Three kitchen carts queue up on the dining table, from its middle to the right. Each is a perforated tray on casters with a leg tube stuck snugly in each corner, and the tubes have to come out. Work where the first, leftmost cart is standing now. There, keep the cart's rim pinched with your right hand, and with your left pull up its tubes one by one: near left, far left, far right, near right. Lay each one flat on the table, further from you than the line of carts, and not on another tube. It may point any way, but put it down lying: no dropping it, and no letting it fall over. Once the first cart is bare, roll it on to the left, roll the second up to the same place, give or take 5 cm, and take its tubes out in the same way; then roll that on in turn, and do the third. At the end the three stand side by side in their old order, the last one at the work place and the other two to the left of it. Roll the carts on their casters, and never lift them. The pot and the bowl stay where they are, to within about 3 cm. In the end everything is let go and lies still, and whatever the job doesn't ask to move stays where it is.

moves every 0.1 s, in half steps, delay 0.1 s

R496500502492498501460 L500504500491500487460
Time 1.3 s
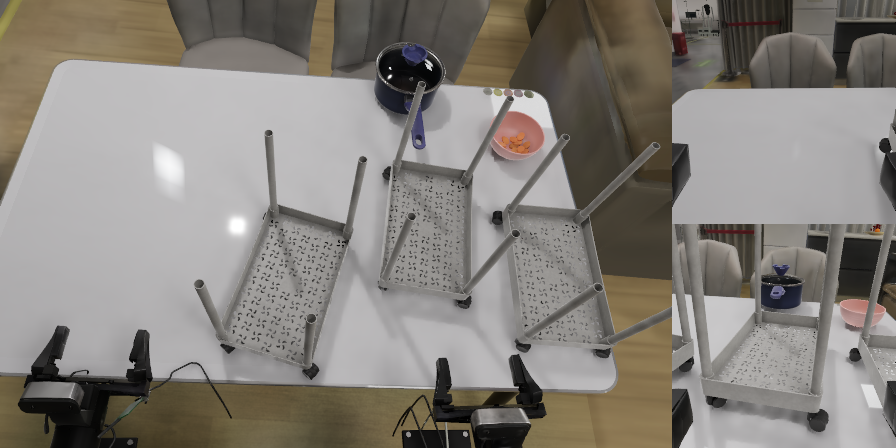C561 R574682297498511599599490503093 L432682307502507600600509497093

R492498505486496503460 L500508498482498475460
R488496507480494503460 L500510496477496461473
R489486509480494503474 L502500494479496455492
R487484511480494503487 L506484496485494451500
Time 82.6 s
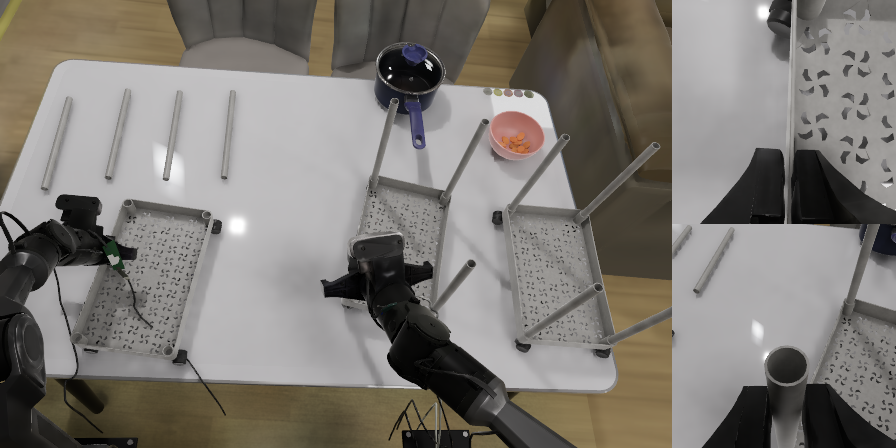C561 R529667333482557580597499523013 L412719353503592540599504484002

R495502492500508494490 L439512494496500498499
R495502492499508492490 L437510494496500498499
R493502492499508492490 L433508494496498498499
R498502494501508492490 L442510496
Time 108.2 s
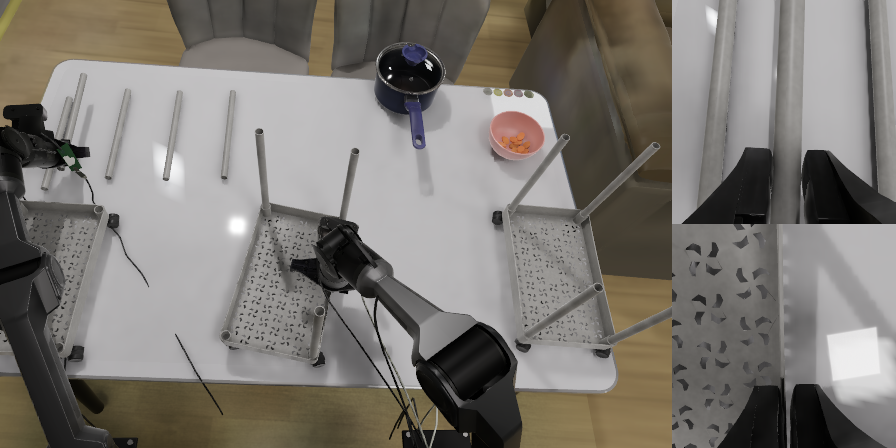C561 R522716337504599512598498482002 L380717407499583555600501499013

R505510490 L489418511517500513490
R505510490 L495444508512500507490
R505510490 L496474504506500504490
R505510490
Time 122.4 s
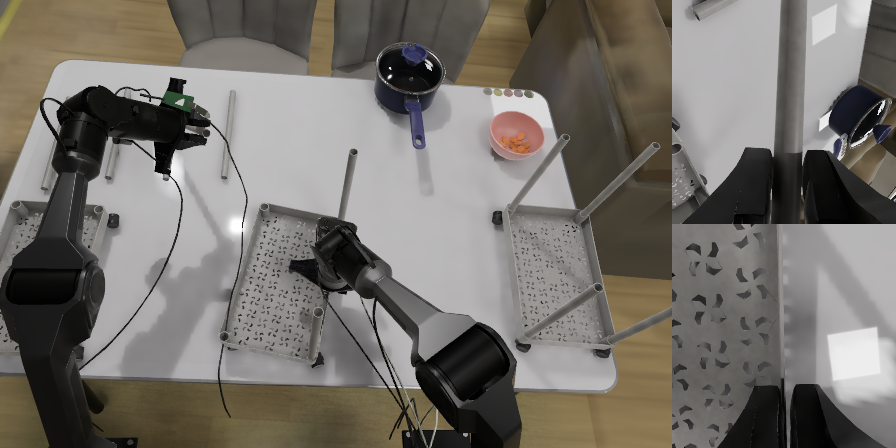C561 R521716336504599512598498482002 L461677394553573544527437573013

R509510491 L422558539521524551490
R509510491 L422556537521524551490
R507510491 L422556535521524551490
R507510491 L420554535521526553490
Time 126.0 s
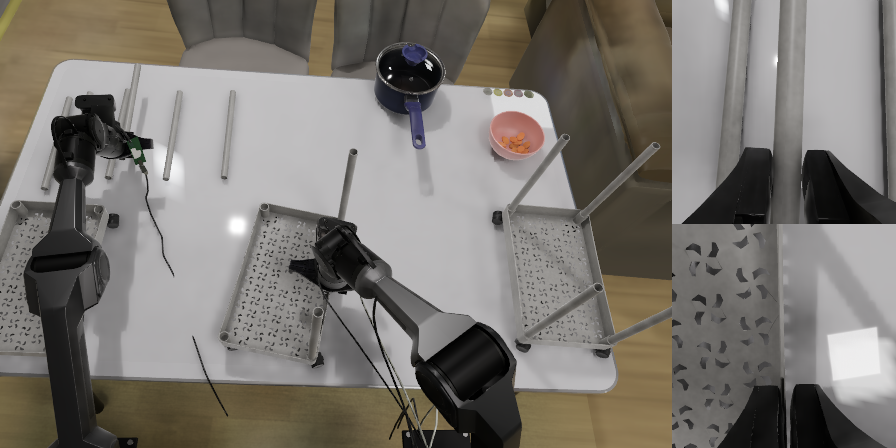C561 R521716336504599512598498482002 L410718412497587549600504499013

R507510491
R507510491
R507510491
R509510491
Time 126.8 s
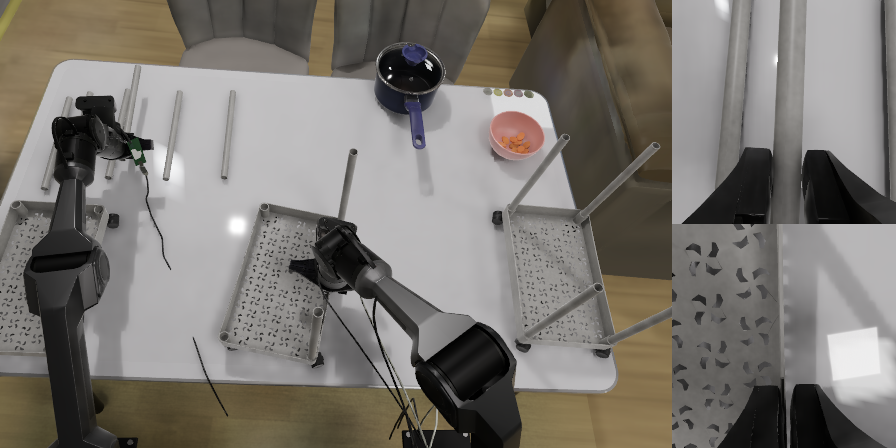C561 R521716336504599512598498482002 L410720412497587548600504499013

R509510491 L501564490488500497490
R509510491 L503546492492500497490
R509510491 L504524494494500498490
R507510491 L504516496
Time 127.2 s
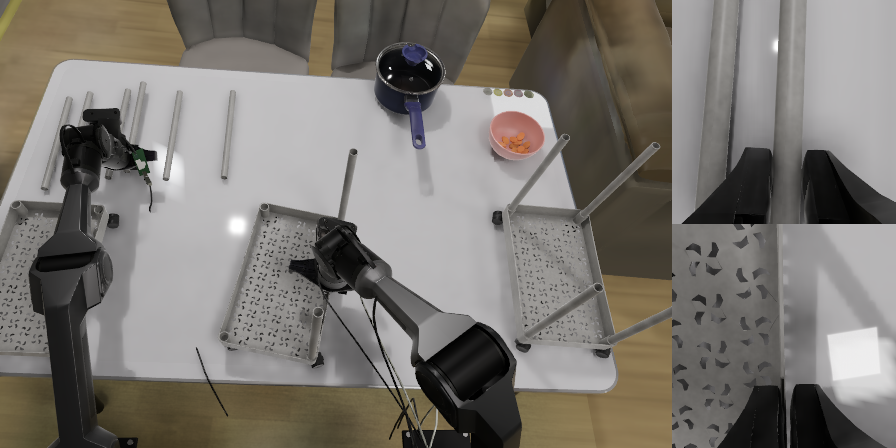C561 R521716336504599512598498482002 L410728410498590544600503499013

R507510491 L502512496496500498514
R507510491 L502512496496502498509
R509510491 L502512496496502498506
R509510491 L504516494
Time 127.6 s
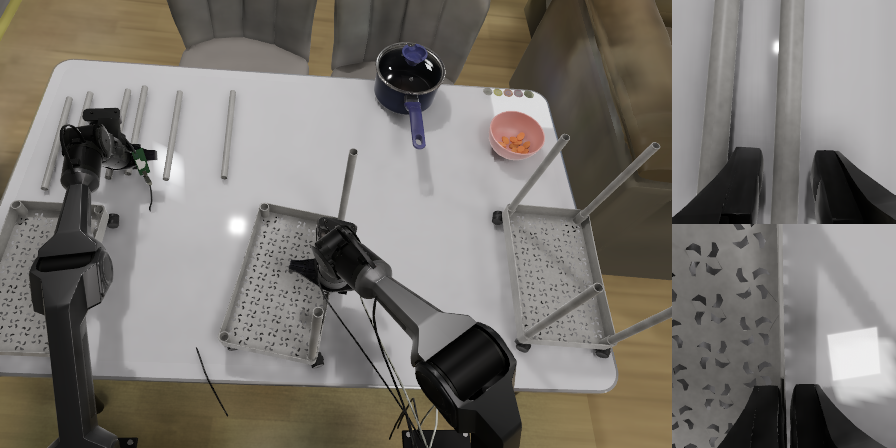C561 R521716336504599512598498482002 L410728411498589545600503499022

R507510491 L503514492
R507510491 L504510494
R509510491 L502498494500500498500
R509510491 L501488492504500500500
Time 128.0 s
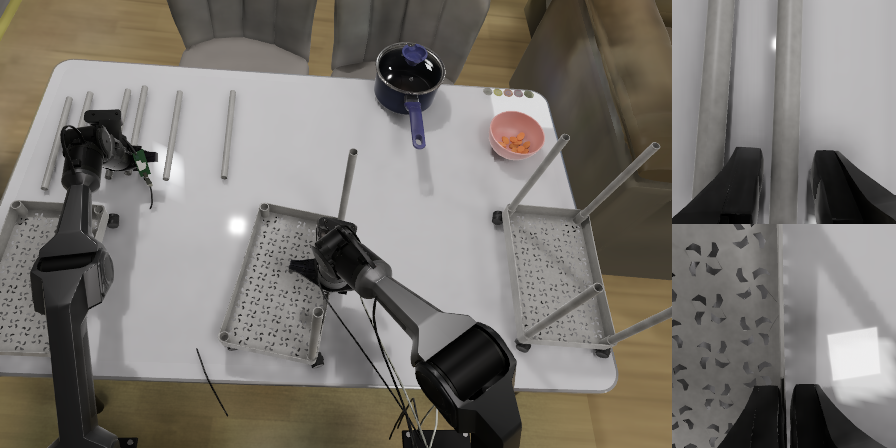C561 R521716336504599512598498482002 L410729410498590543600503498022

R507510491 L501470488510500499500
R507510491 L499454486516498501500
R509510491 L511444483515490489500
R509510491 L523442482515480477500
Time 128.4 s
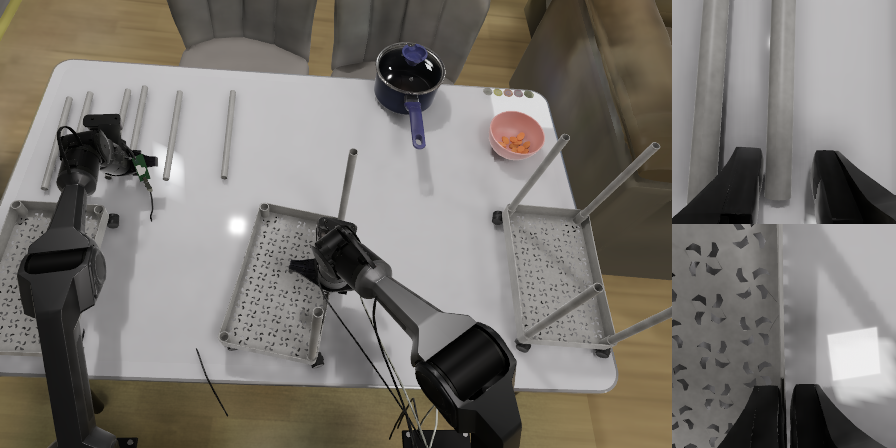C561 R521716336504599512598498482002 L411727406499590545600502498022

R509510491 L541448479506474466511
R507510491 L553456477499470460511
R507510491 L567462476493470458516
R507510491 L578466471487472457512
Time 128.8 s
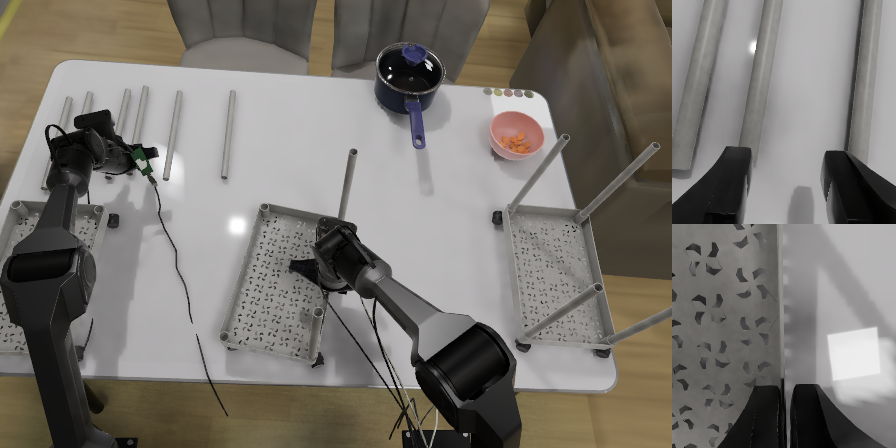C561 R521716336504599512598498482002 L417718403507588547598485512035

R509510491 L590472468483474457513
R509510491 L594474468481476457508
R509510491 L571484475484482469500
R507510491 L571484477484484469500
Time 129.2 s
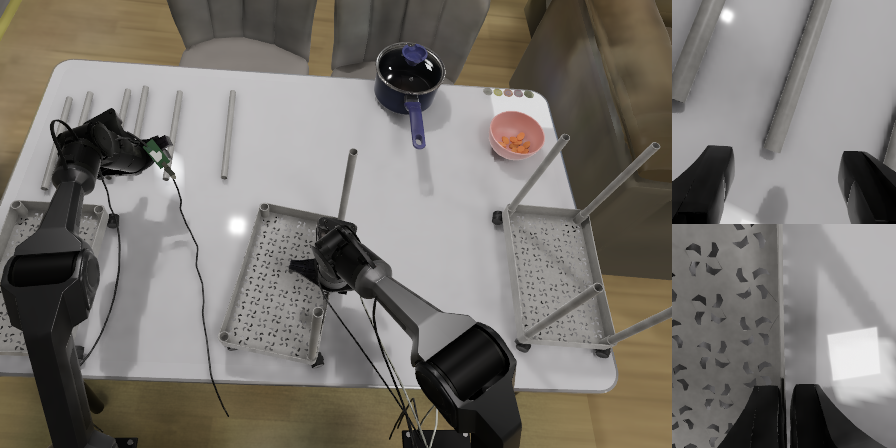C561 R521716336504599512598498482002 L430713399519588543590467528050

R507510491 L577482475482482467500
R509510491 L569482478484486471500
R509510491 L577478477484486469500
R509510491 L583474477482484467500
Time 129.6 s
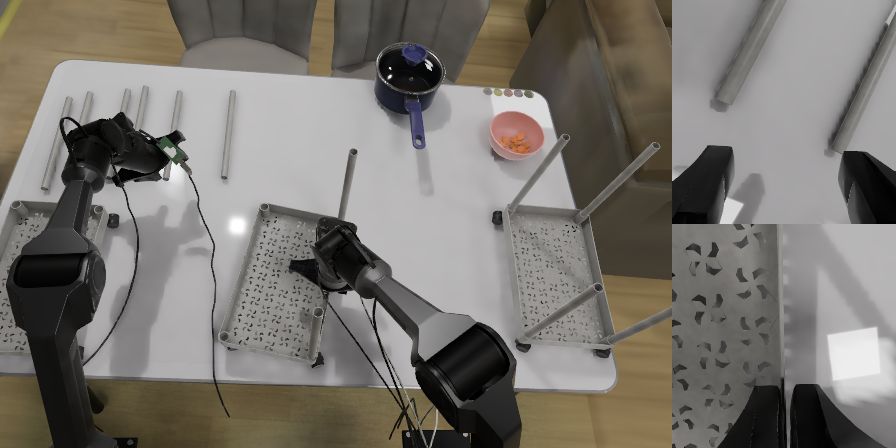C561 R521716336504599512598498482002 L440710395528588537581458540050

R507510491 L573478479484484471500
R507510491 L579476475482484469500
R509510491 L584474472480484467500
R509510491 L574478473480486469500
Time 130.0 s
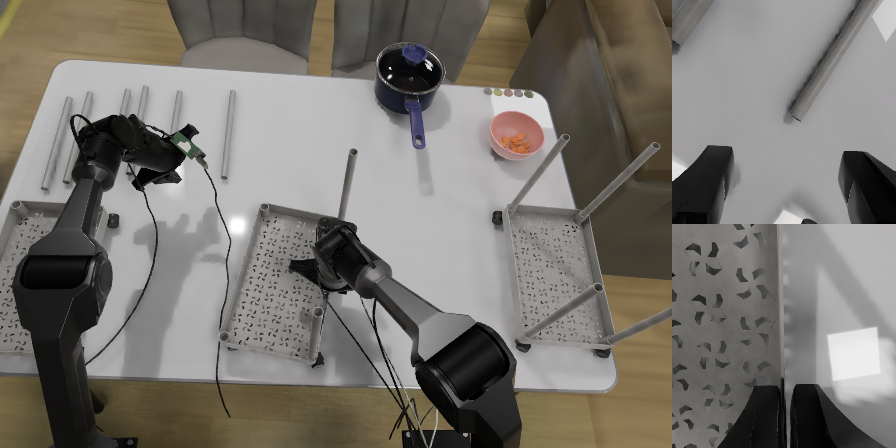C561 R521716336504599512598498482002 L451706393536587534571450550050

R507510491 L580476471480486467500
R507510491 L584470468478486465500
R507510491 L576474471480488469500
R509510491 L580474467476488467500
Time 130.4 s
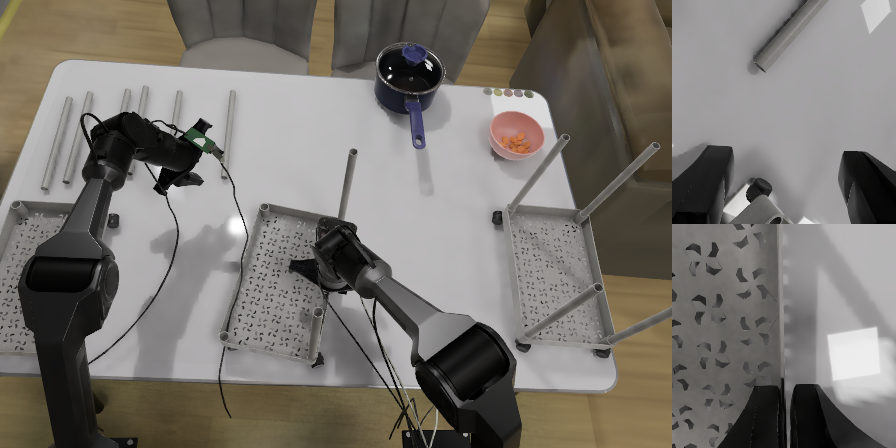C561 R521716336504599512598498482002 L462701390546583531558445560050

R509510491 L584472464476486465500
R509510491 L576474467478488467500
R509510491 L580470465476488467500
R507510491 L584470462472486466500
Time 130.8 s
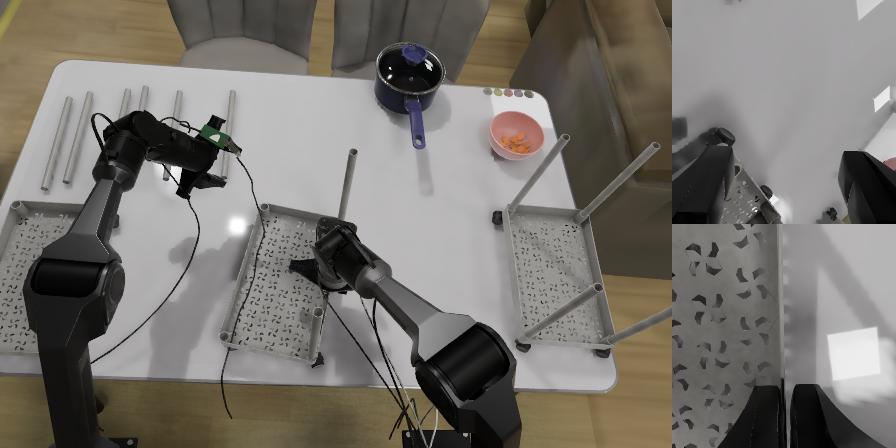C561 R521716336504599512598498482002 L473695387555579529545444569050

R507510491 L576474465474488468500
R507510491 L580470461472488466500
R509510491 L581466459470488464500
R509510491 L572470463472490468500
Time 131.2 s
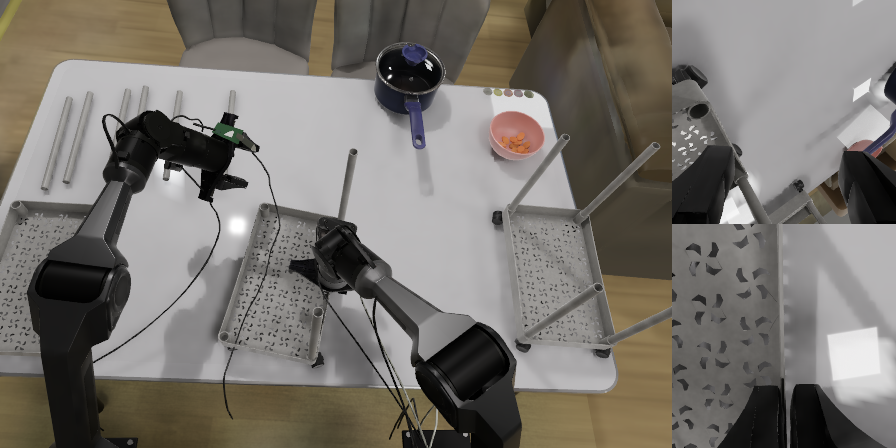C561 R521716336504599512598498482002 L484689384563573526530445578050

R509510491 L579464459468488466500
R509510491 L587456452465488462500
R507510491 L595448448459486457500
R507510491 L595442446457486455500
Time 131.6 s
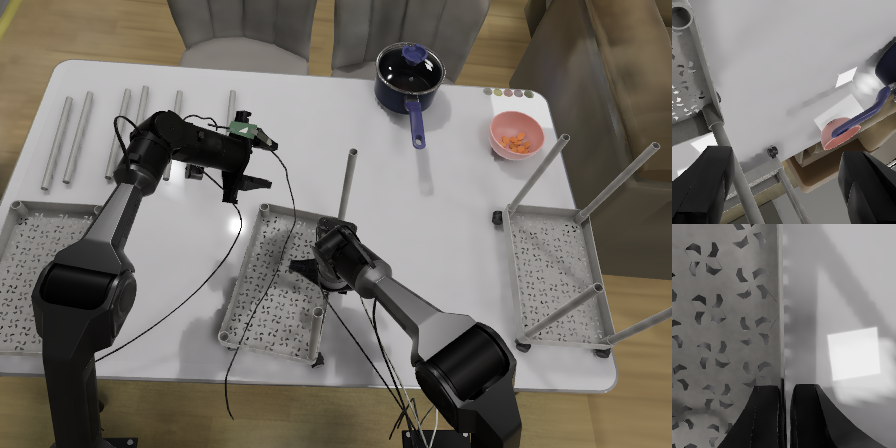C561 R521716336504599512598498482002 L495682380571566524515452586050

R509510491 L591440448455488455500
R509510491 L587440450455488455500
R507510491 L581440451453490455500
R507510491 L579438451453492455500
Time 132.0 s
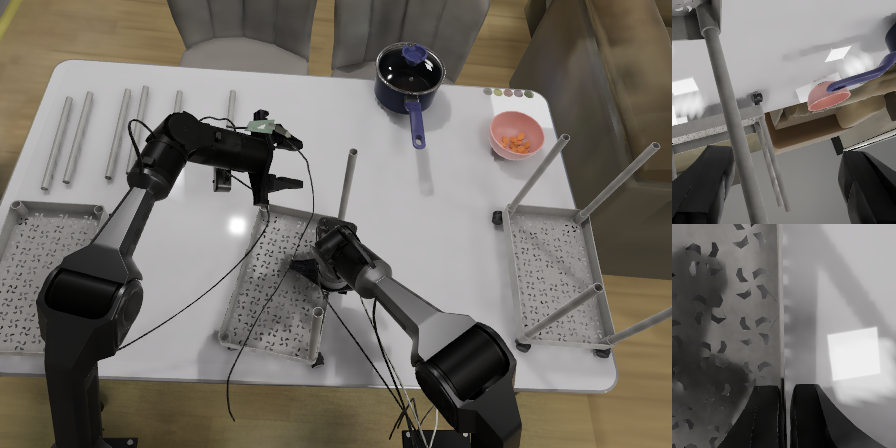C561 R521716336504599512598498482002 L507672375581555520499467594050

R507510491 L573438453451492455500
R509510491 L569440455451492457500
R509510491 L550458469462496466500
R509510491 L531478480474498478500
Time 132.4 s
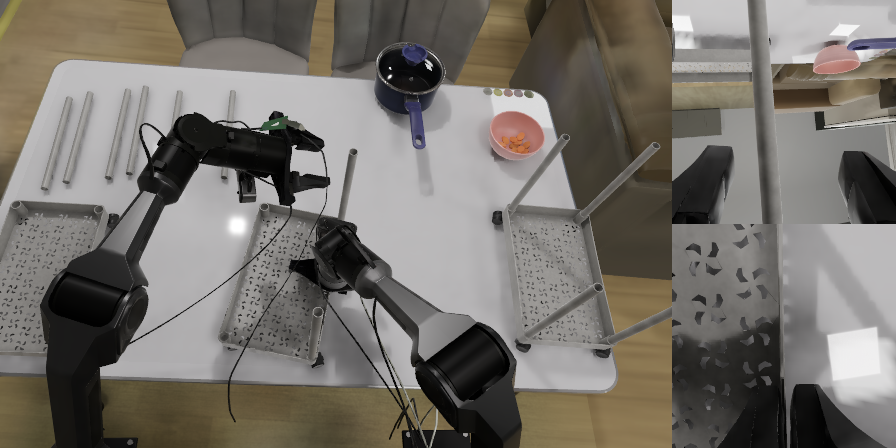C561 R521716336504599512598498482002 L516662370589543517488487598050

R507510491 L517490487483500485500
R507510491 L513494489487502487500
R509510491 L515494489487502489500
R509510491 L515494489489502489500
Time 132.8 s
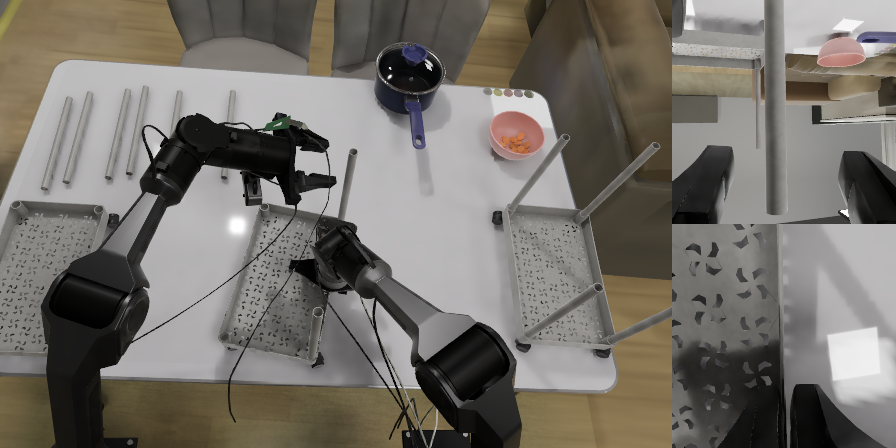C561 R521716336504599512598498482002 L518661369590540516486492599050

R509510491 L511496491489502491500
R507510491 L509498491491502493500
R507510491 L506502494496502496500
R507510491 L504506498
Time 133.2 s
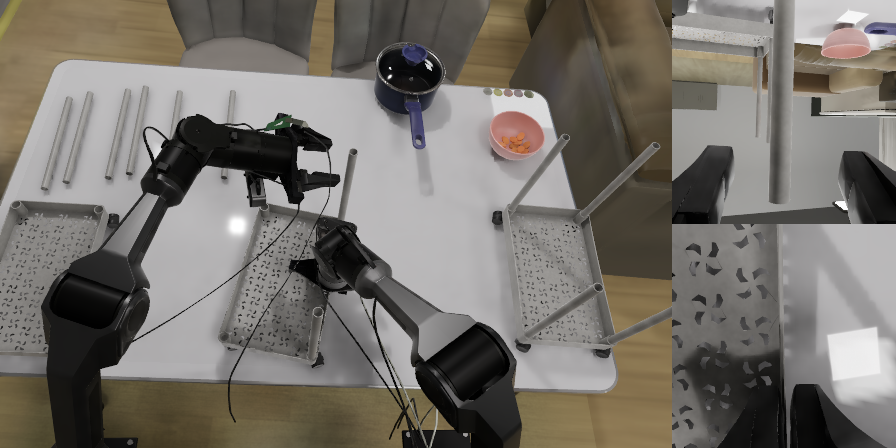C561 R521716336504599512598498482002 L519659369592537515485496599050

R509510491 L502504498
R509510491
R509510491
R507510491
R507510491 L524502504
R509510491 L545502507
R509510491 L543500507
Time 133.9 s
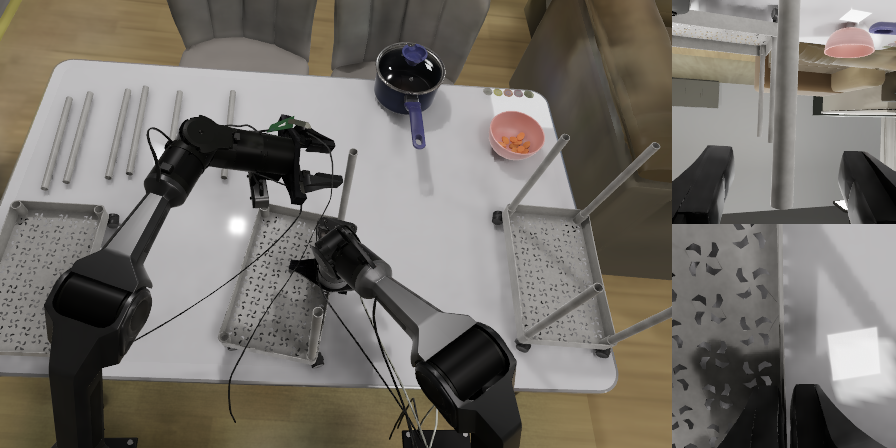C561 R521716336504599512598498482002 L521660369592536514486497599050

R509510491 L535498508500500502490
R507510491 L525494512500496502490
R507510491 L515494511502496502460
R507510491 L507494508502496500460
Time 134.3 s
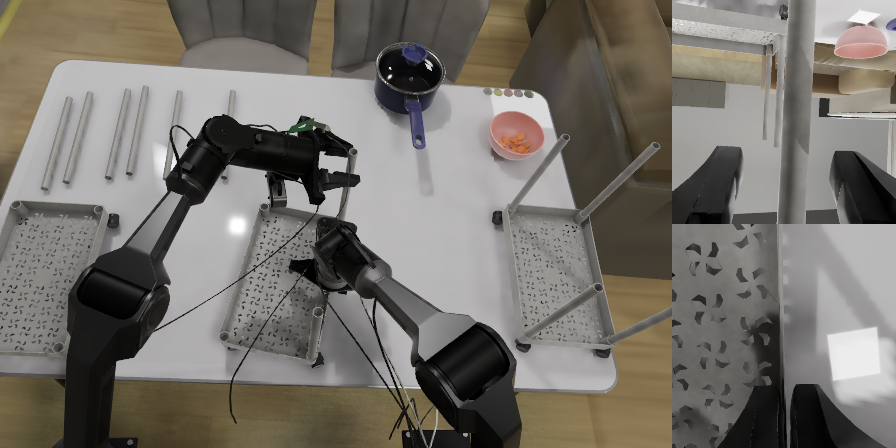C561 R521716336504599512598498482002 L528660369592537511488498599033

R509510491 L501492508502496500475
R509510491 L499492508502496500487
R509510491 L498492506502496500487
R509510491 L498492506502496500487
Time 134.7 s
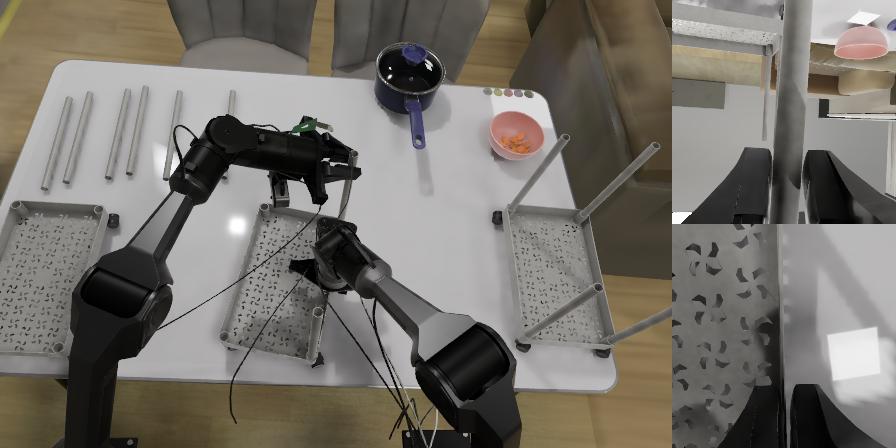C561 R521716336504599512598498482002 L529661369592537512488498599014

R507510491 L498484506
R507510491 L498476504
R507510491 L498466502
R509510491 L496456498
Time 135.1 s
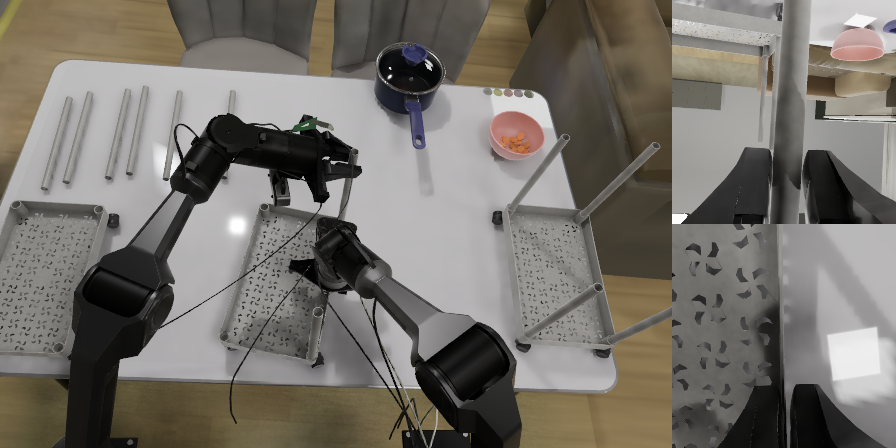C561 R521716336504599512598498482002 L529661370592538513487499599013

R509510491 L496448496
R509510491 L496440494
R507510491 L496458494
R507510491 L494482496
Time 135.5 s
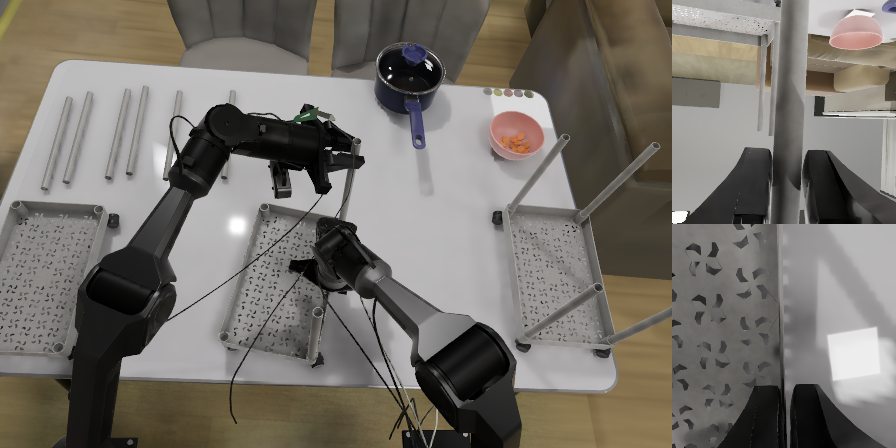C561 R521716336504599512598498482002 L529653370592536514486498599013

R507510491 L494498500
R509510491 L494500502
R509510491 L494498502
R507510491 L494498502
R507510491 L496498502
R507510491 L496498502
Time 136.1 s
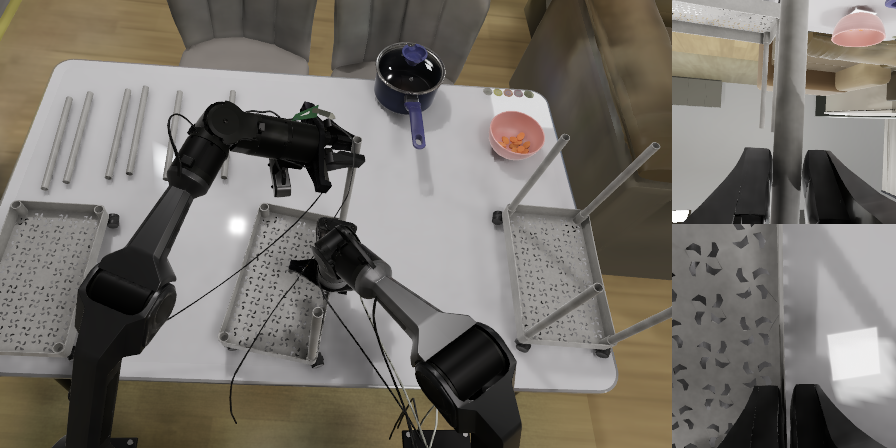C561 R521716336504599512598498482002 L529653369592537513487498599013

R509510491
R509510491
R507510491
R507510491
R507510491
R509510491 L493494510518500507490
R509510491 L487492519533502512490
R507510491 L478504529543504519490
R507510491 L470520538546504523490
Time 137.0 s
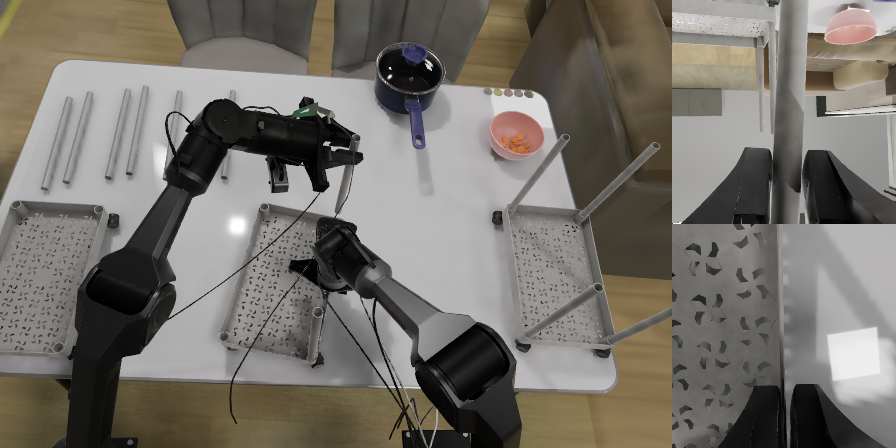C561 R521716336504599512598498482002 L528651370591539516488487599013

R507510491 L463542545544504529490
R509510491 L459556549542506531490
R509510491 L453564553540508533490
R507510491 L449566553540508535490
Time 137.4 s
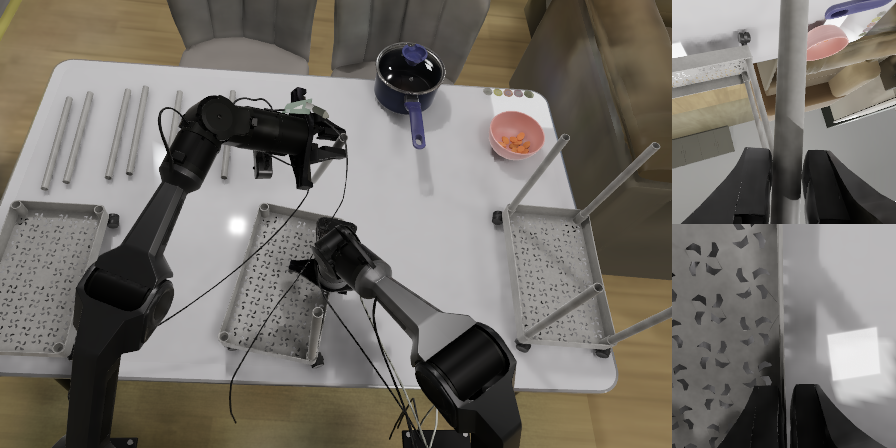C561 R521716336504599512598498482002 L522657376585547521497464593013

R507510491 L464548538528506526490
R507510491 L462548537526506526490
R509510491 L458554539528508528490
R509510491 L464546532524508525490
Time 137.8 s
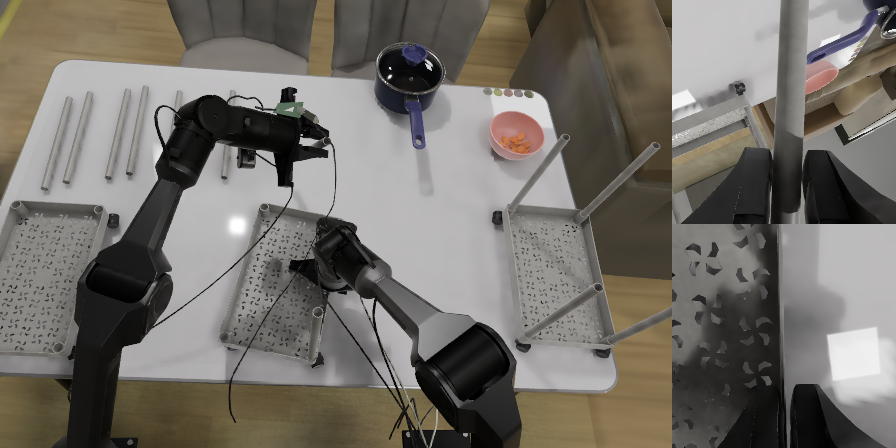C561 R521716336504599512598498482002 L515666381579556525507451587013

R507510491 L456552537524508529490
R507510491 L450558539526508532490
R507510491 L456550535524508529490
R509510491 L450552535524510531490
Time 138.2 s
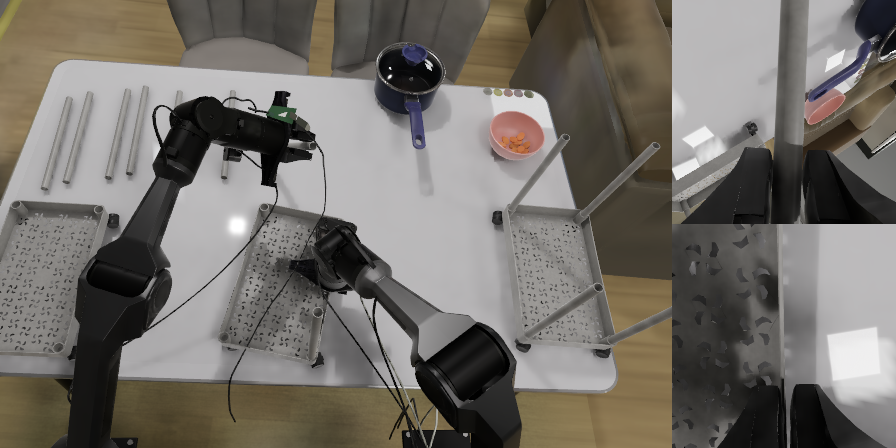C561 R521716336504599512598498482002 L509674386573563528519443580013

R509510491 L444558540524510535490
R509510491 L452550535522510531490
R507510491 L446550536522512533490
R507510491 L442552536524514536490
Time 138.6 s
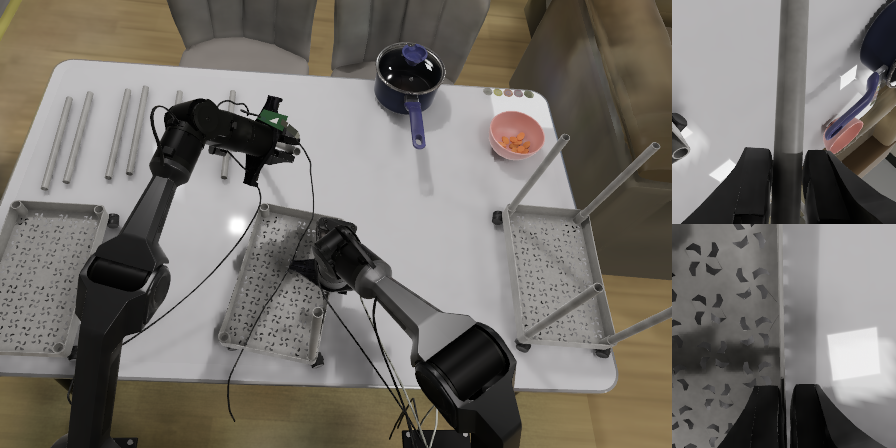C561 R521716336504599512598498482002 L502683390565570530532439573013

R507510491 L448542529522512533490
R509510491 L442544532522514535490
R509510491 L436548534522514537490
R509510491 L444542530520512533490
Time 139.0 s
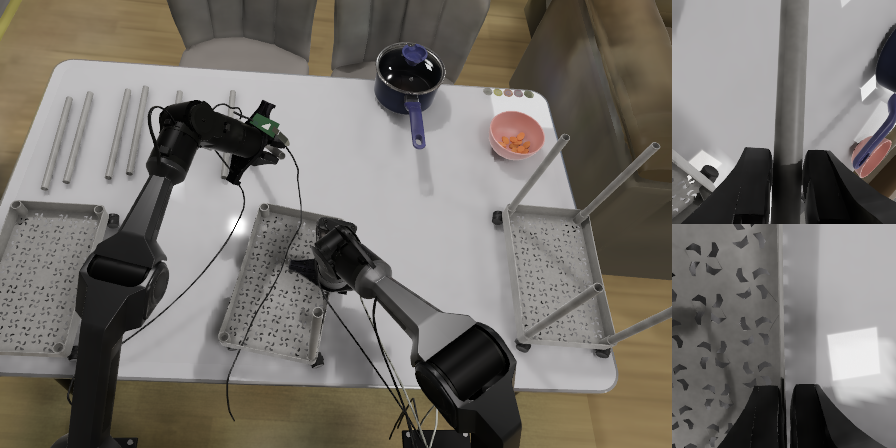C561 R521716336504599512598498482002 L494691393557576531547439564013

R507510491 L438544532520514535490
R507510491 L430546535523516539490
R507510491 L442538532520514535490
R509510491 L434536532520516537490
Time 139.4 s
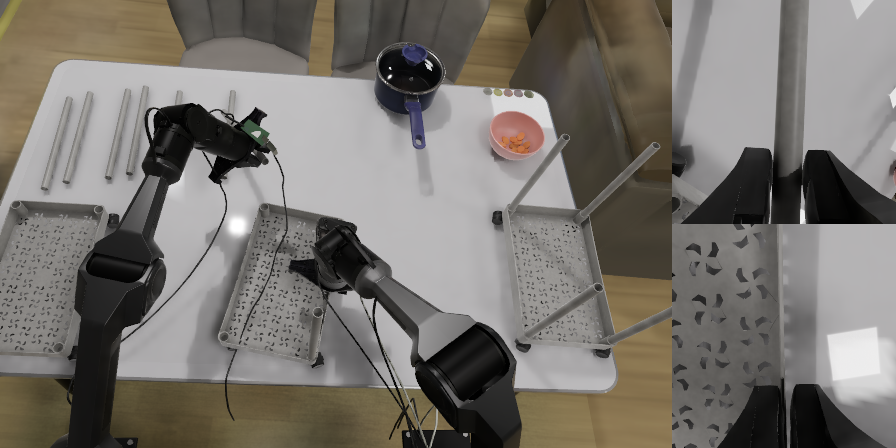C561 R521716336504599512598498482002 L485699396547582532561443555013

R509510491 L426538535523518541490
R507510491 L438528530520516535490
R507510491 L432530532521518539490
R507510491 L424534533519520543490
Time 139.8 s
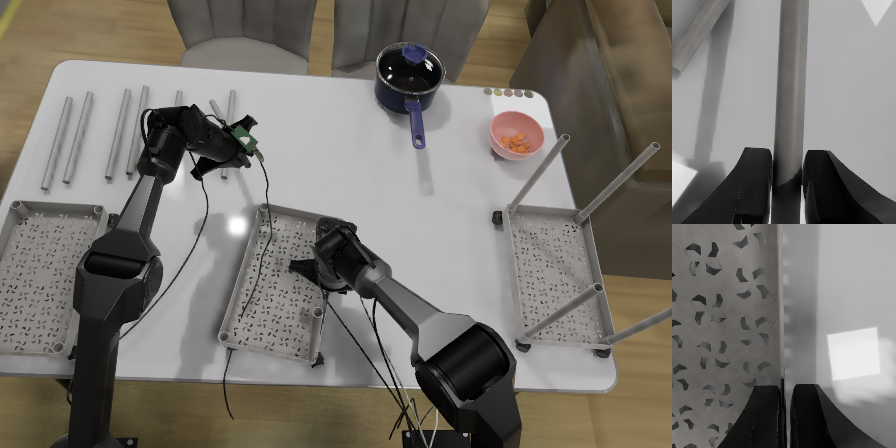C561 R521716336504599512598498482002 L476705399538586534574450545013

R509510491 L438526528516516535490
R509510491 L430526529517518539490
R507510491 L422526529517524543490
R507510491 L410530530519528551490
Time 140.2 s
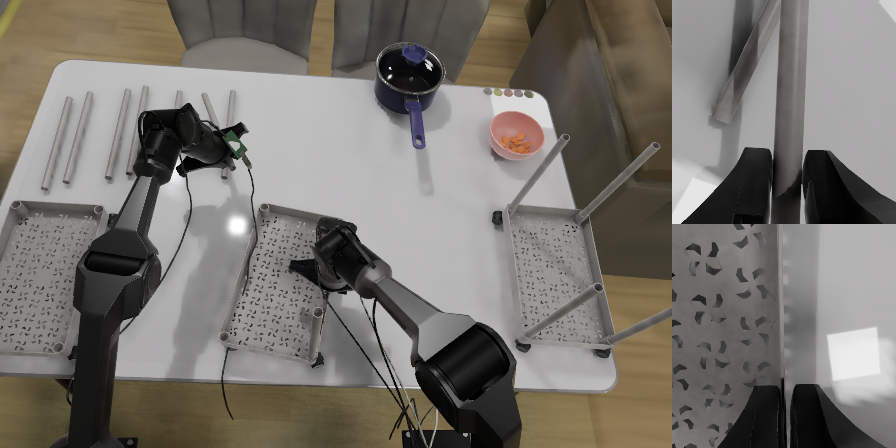C561 R521716336504599512598498482002 L467711402529589535585459534013

R509510491 L406530528517528551490
R509510491 L427518525515522541490
R507510491 L435514524512520537490
R507510491 L441510524512520537490
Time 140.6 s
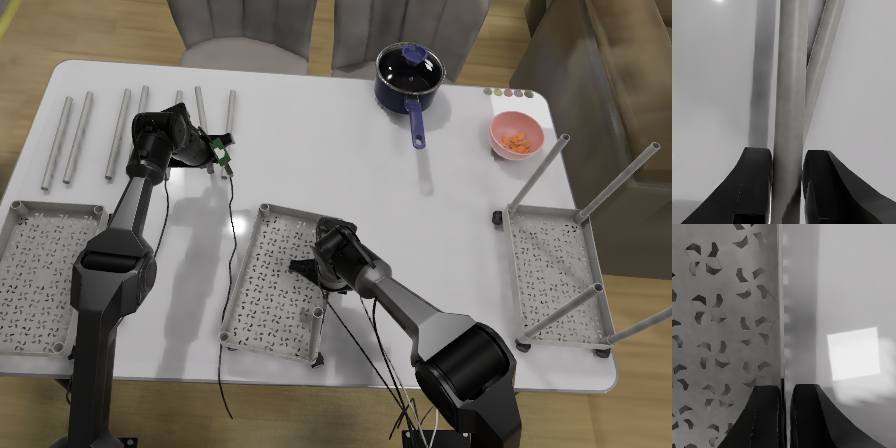C561 R521716336504599512598498482002 L456717404518592536595474520013

R507510491 L441506522512520537490
R509510491 L447504517510516531490
R509510491 L451500515510514529490
R509510491 L455498517510512527490
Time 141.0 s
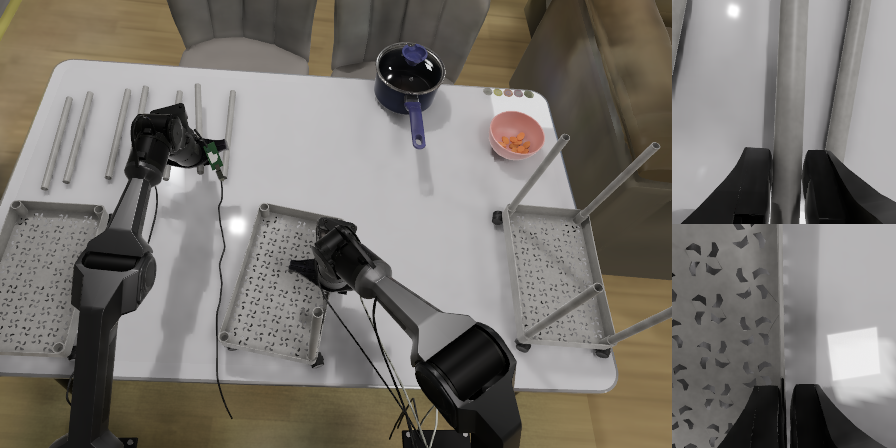C561 R521716336504599512598498482002 L450719405511593536598484510013

R507510491 L457498517510512527490
R507510491 L459496517510512527490
R507510491 L459496519510512527490
R509510491 L459494519512512527490
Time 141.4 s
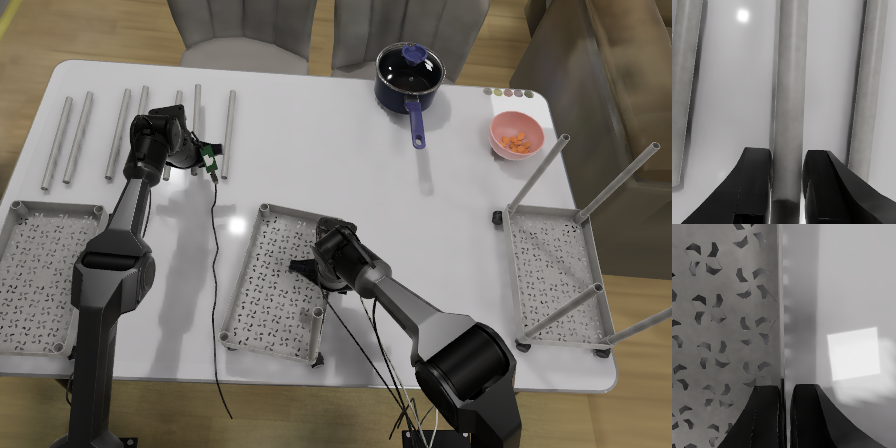C561 R521716336504599512598498482002 L447721406507593536599490505013

R509510491 L459492517510510525490
R509510491 L465490516509508521490
R507510491 L469486516511504517490
R507510491 L473486514509504515490
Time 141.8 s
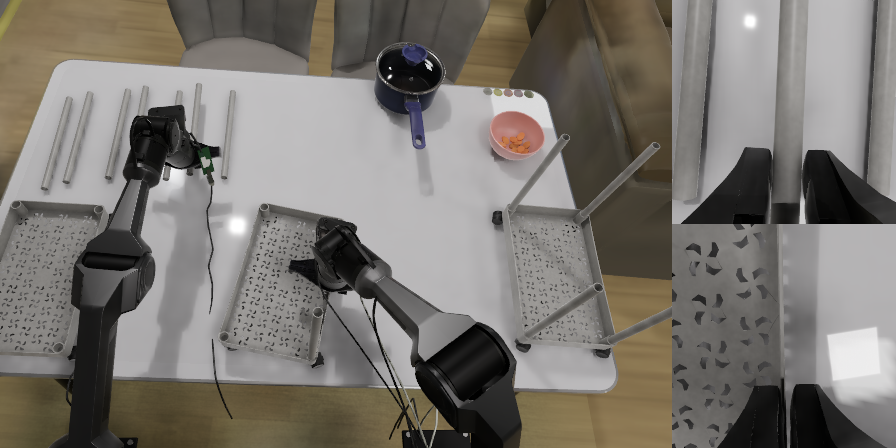C561 R521716336504599512598498482002 L445722406505593537600495500013

R507510491 L475486514509504515490
R509510491 L477480514509504515490
R509510491 L477482514509502515490
R507510491 L479484511509502513490
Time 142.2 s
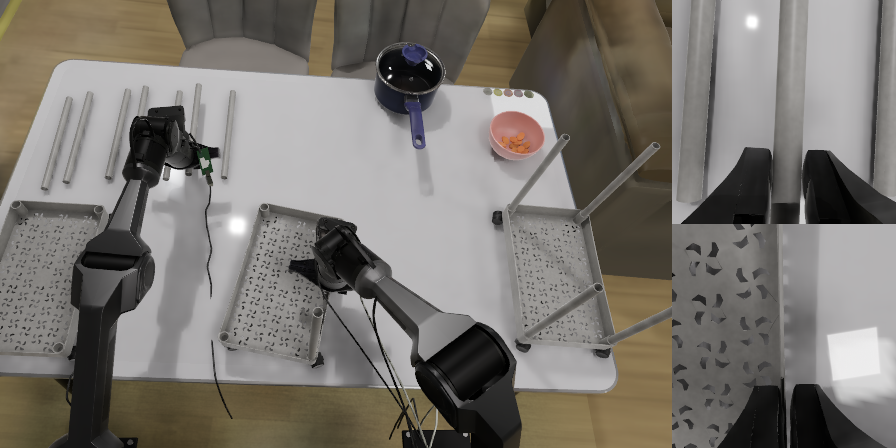C561 R521716336504599512598498482002 L444722407503593537600497499013

R507510491 L487488509507502510490
R507510491 L494490506504500506490
R509510491 L498494502
R509510491 L500494502
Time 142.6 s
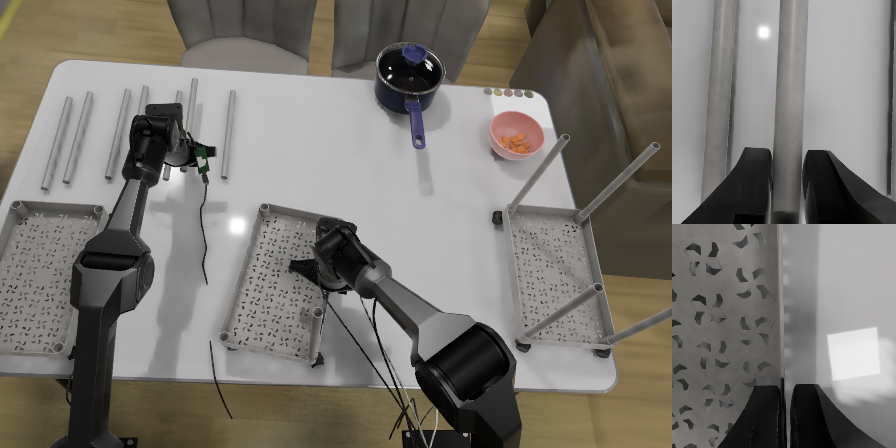C561 R521716336504599512598498482002 L441721408499592540600502498013

R507510491
R507510491
R507510491 L500506496
R509510491 L500506496
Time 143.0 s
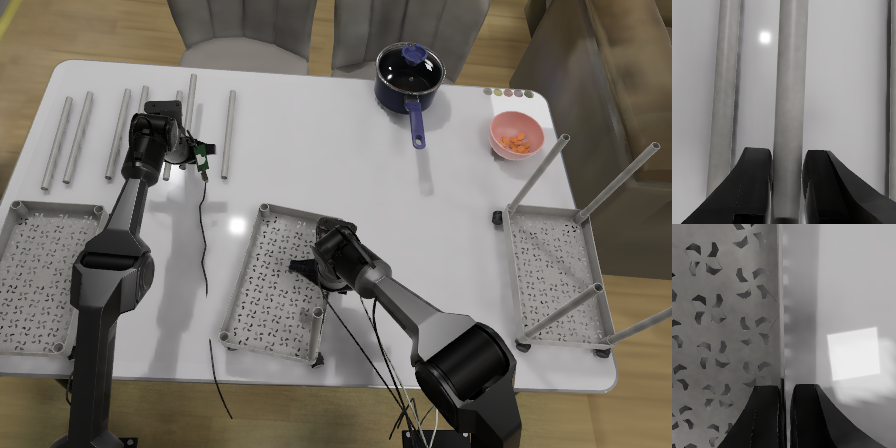C561 R521716336504599512598498482002 L441720409499591541600502498013

R509510491 L500506496
R507510491 L500504498
R507510491 L500504498
R507510491
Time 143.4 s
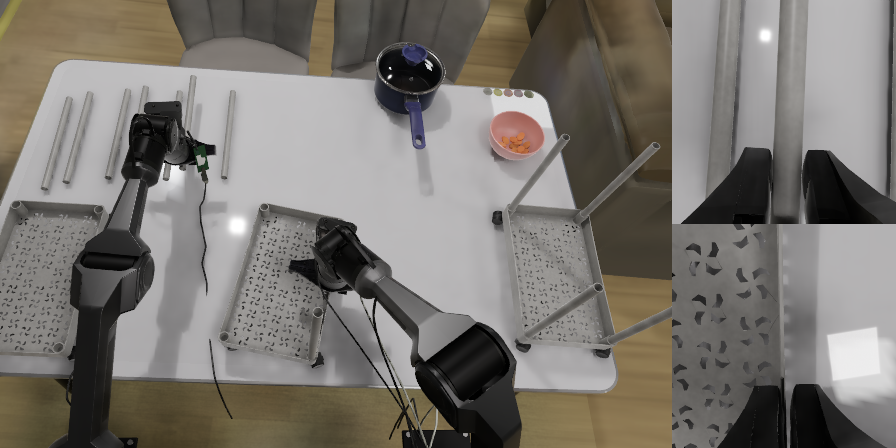C561 R521716336504599512598498482002 L441720408498591541600502499013

R509510491
R509510491
R507510491 L500522496496500498490
R507510491 L499540492492502499490
R507510491 L499550492490502501490
R509510491 L501554492490502501490
R509510491 L502540494492502501490
R509510491 L504526496
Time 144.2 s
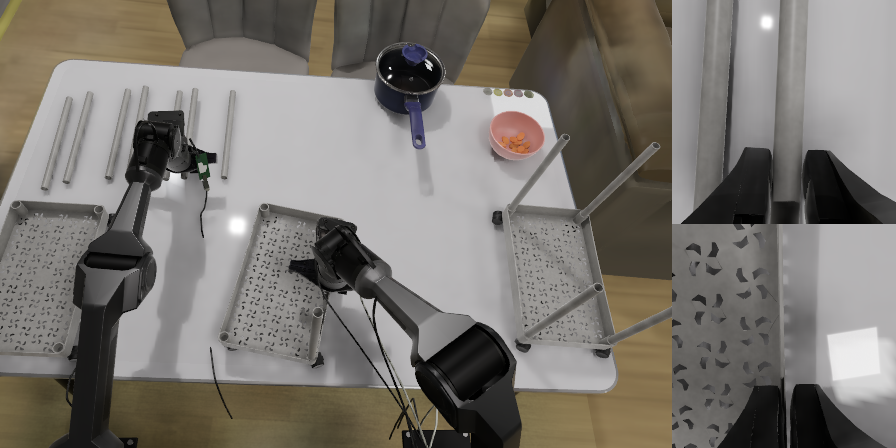C561 R521716336504599512598498482002 L441727407498593536600502499013

R507510491 L504512498
R507510491 L502506500
R507510491 L502504500500502498514
R507510491 L502504500500502498509
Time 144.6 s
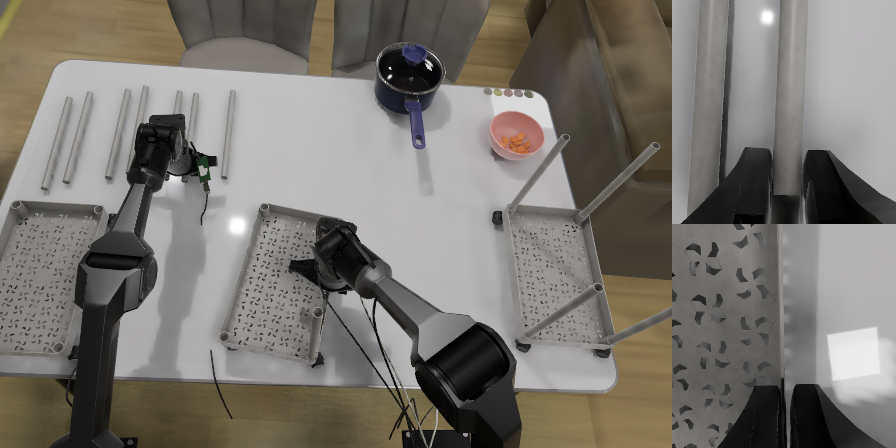C561 R521716336504599512598498482002 L441729406498594535600503499014

R509510491 L504504500500502500505
R509510491 L502504500
R509510491 L502504500
R507510491 L502504500
